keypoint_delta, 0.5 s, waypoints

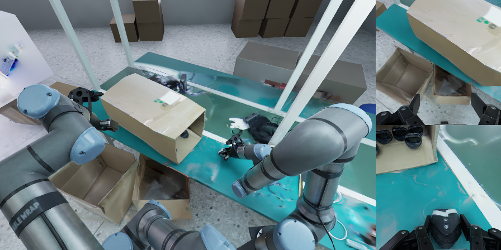R 210 897 570, -41 77 49, 77 0 64, 54. L -328 517 427, -2 89 46, 100 -1 7, 87. Camera 926, 0 75 66, 100 1 0

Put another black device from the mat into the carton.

R465453502508500502481500488
